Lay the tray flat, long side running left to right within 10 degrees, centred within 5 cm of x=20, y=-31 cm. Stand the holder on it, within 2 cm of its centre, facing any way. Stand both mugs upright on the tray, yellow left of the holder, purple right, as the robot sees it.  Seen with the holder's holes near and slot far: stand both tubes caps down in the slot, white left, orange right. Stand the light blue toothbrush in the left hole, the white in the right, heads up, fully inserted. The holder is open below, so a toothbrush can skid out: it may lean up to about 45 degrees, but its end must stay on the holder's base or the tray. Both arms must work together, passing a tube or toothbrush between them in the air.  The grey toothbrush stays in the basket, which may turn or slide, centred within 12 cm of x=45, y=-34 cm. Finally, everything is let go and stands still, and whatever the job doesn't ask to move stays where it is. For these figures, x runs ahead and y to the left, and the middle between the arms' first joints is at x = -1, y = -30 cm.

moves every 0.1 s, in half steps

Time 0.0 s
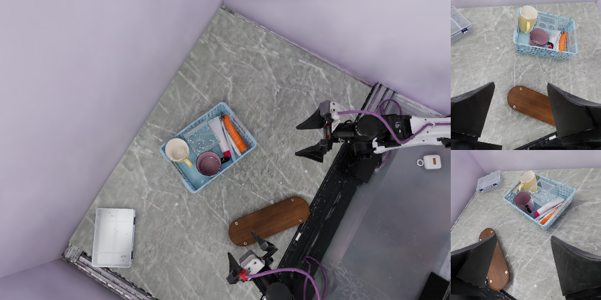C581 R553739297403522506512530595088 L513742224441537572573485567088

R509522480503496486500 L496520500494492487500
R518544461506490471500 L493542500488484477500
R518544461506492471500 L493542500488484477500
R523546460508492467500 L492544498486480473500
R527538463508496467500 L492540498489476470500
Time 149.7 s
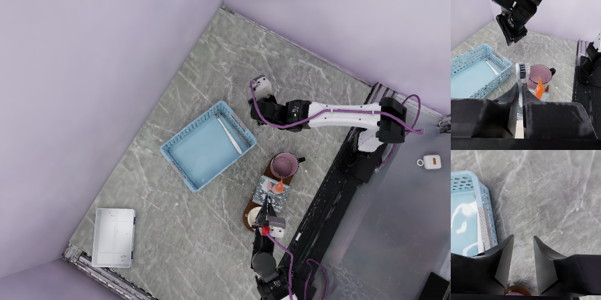C581 R530781335464573557584499554033 L535745256516507598599496484006

hold
hold
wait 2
L499510498
L499520498
L496530498
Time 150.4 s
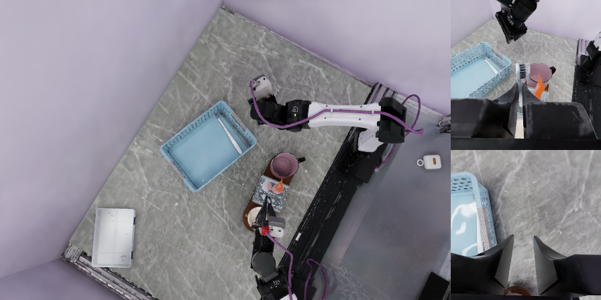C581 R530781335464573558584499554033 L535747255516508598599496484006

L496530498503500501495
L496528500
L496530500507500500495
L494538501509500499495
L493546500509500499495
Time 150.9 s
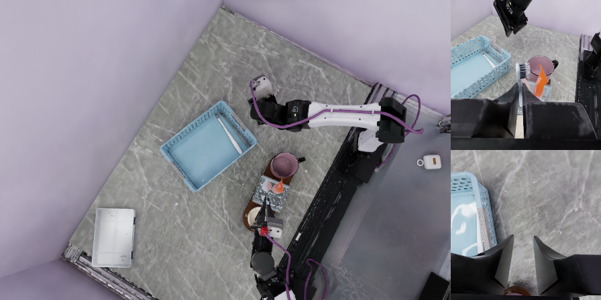C581 R530781335464573558584499554033 L535757254515508599599496485006

L494528501509502499495
L497520502511502498495
L498512504512504497495
L500520500510504497495
L500514500507502496495
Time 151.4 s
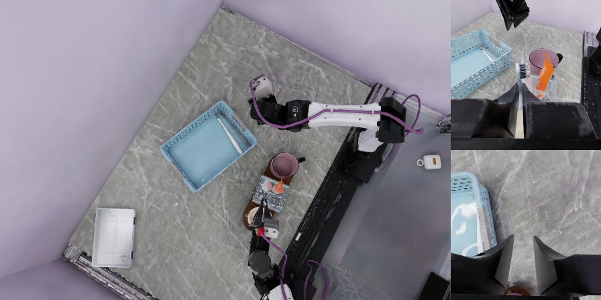C581 R530781335464573558584499554033 L534765254515506599599496485006

L500504500508502498495
L501500502508502498495
L500510500507502496495
L500516500504502495495
L500510500504502495495
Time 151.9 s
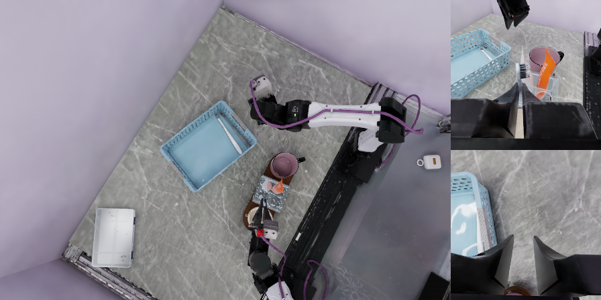C581 R530781335464573558584499554033 L534767254515503599599496485006

L498504501505502497495
L500504500505502497495
L500506500504502495495
L500504500
hold
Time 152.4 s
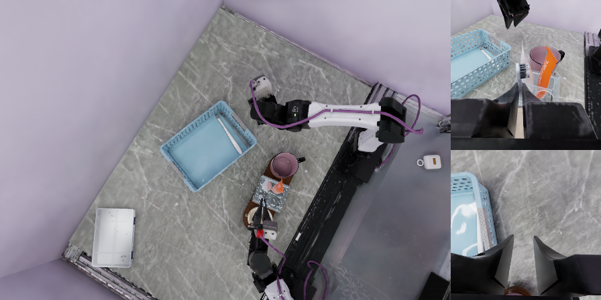C581 R530781335464573558584499554033 L534769254515501599599497485006

L500496500
hold
hold
hold
hold
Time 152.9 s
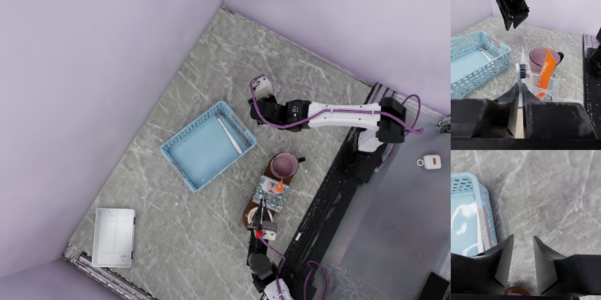C581 R530781335464573558584499554033 L534768254516500599599496484006

hold
hold
hold
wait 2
L499500498498500501517
L497500499498500501517
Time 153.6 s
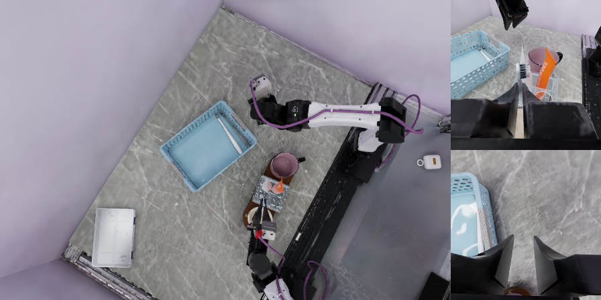C581 R530781335464573558584499554033 L534768254516500599599494484014

L500500500498500501516
hold
hold
hold
hold
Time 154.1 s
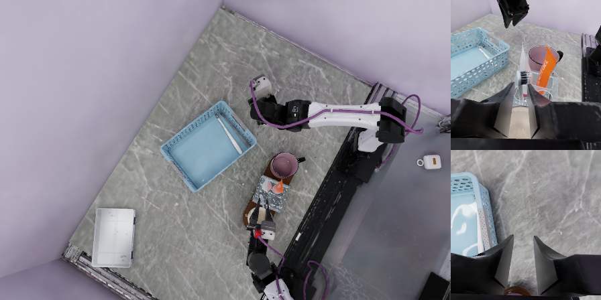C581 R530781335464573558584499554033 L534769254516501599599493484022

R482488478497498499489 L498494492
R465474458493500497489 L496494482
R451464443492500495492 L495496473
R468480447492500491500 L496502474
R483512445491504485500 L497504464
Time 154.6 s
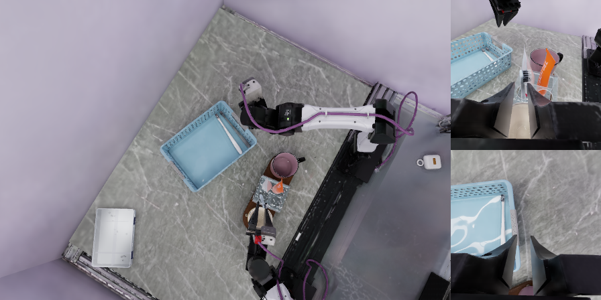C581 R519773328459572555583504556022 L533766251515499599599496485022

R487536445490506480500 L499500456
R483540445491506482500 L498496454
R474542438491504485500 L488486461494504494500
R474542438491506485500 L477486470490506487500
R468540440490506487500 L462478476488506484500
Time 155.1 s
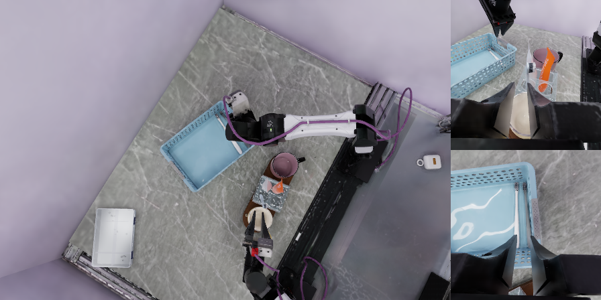C581 R512778319463577552583502556022 L529762244514498599599497486022

R477552451489506486500 L458450488491506482500
R495562461490504483500 L458438497495508480500
R506562475488504484500 L462442502493508476500
R511544484490504487500 L466448518491508473500
R512528486492502491500 L475448529491506473500
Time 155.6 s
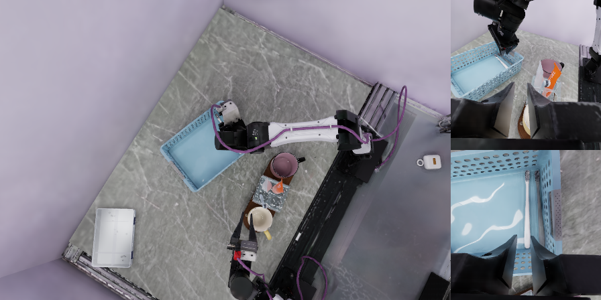C581 R506786313467581549584501554022 L518748244514499599598490486022

R513514490495502491500 L480448536492504475500
R514510492496502493500 L485456537493502476500
R514512492496502493500 L492468537493502476500
R516516492497502490500 L494478536492500479500
R515514493498502492500 L491484531493498481500
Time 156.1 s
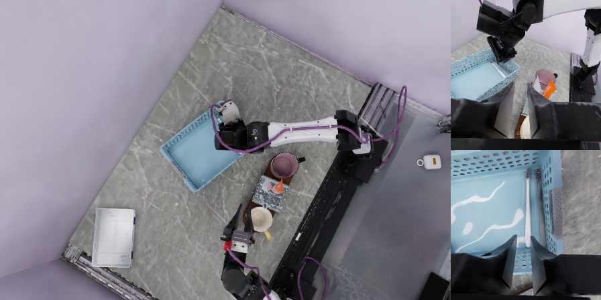C581 R506787312468582548584501554022 L517738250518499598597482482022

R513512494498500492500 L491486527493496485500
R507506496 L488490523494496487500
R502502496 L490492522495496489500
L489492521495496489500
L492492521497496490500
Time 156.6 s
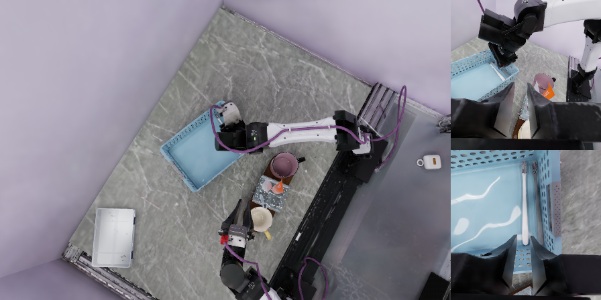C581 R508788311471583547584499553022 L516735253517500599596478483022

L492490521497498490500
L492494517498498492500
L491498512498498492500
L494502509498496492500
L494502509499496494500
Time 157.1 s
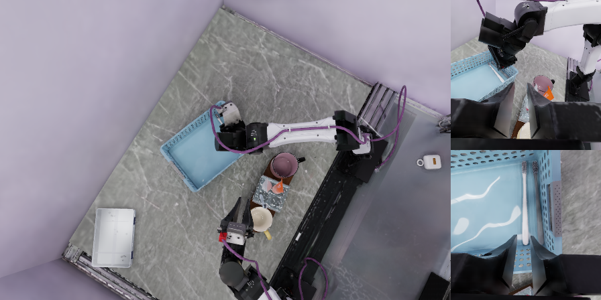C581 R508788311471583547584499554022 L516734254517500599596476483022

L494502509499498494500
L494502509499498494500
L495500508
L497498507
L499494503
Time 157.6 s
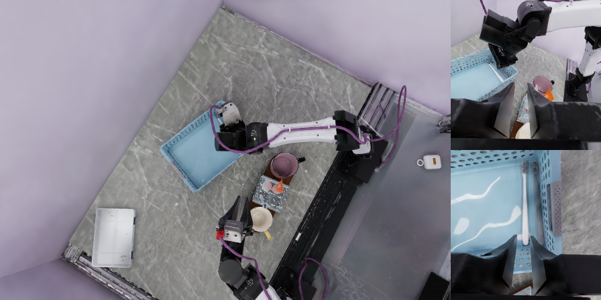C581 R508788311471583547584499554022 L515735255516501599595473485022

L498496501
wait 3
R499512503497500499500
R499526503495498499500
R499548505489498493500
R500566507481498488500
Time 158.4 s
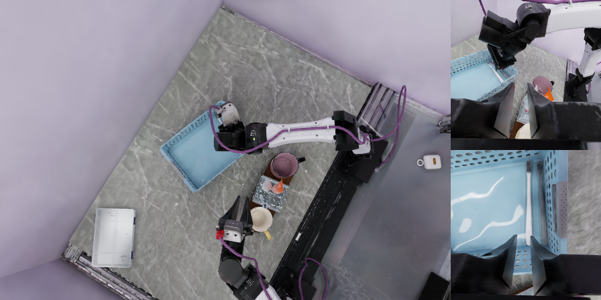C581 R506790310470584545584502554022 L515735255516501599595473485022

R506576510481498484500
R507570512483500484500
R507550508488498491500
R503536501491498496500
R503530501495498499500
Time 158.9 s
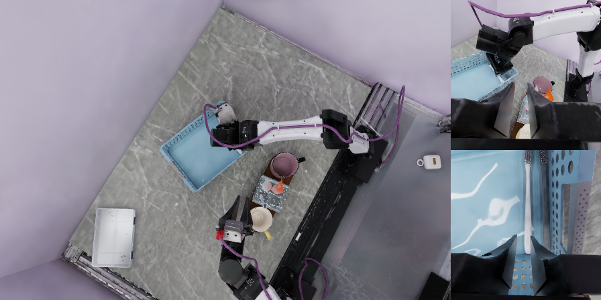C581 R506800311475589538584500554022 L515734255516500599595473485022

R508534505
R514540508499498494500
R519544507498498492500
R519538507499498494500
R517536508499500494500
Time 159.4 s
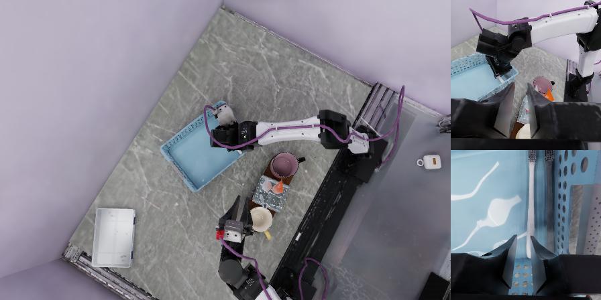C581 R505804311474589537584502554022 L515734255516500599595473485022

R517534508499500494500
R514530508499500494500
R517528508499500494500
R520526509500500493500
R520524509500500493500
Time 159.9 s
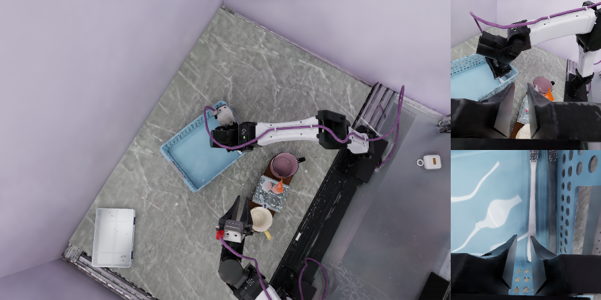C581 R505805311473589537584503554022 L515734255516500599595473485022

R520522509499500491500
R520520509499500491500
R520520509500500493500
R519518507500500493500
R519518507500500493500
